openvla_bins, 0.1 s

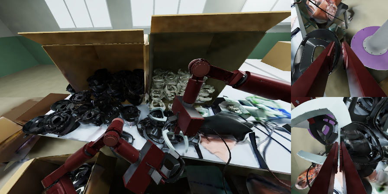R 155 170 403, -8 88 47, 0 -47 88, 2. L 75 355 358, 65 71 26, -62 70 -36, 13. Base. Camera 1305, -2 -74 -67

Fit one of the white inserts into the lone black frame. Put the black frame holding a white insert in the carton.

129 133 125 131 141 132 0 128 128 128 128 128 128 0 128 128 128
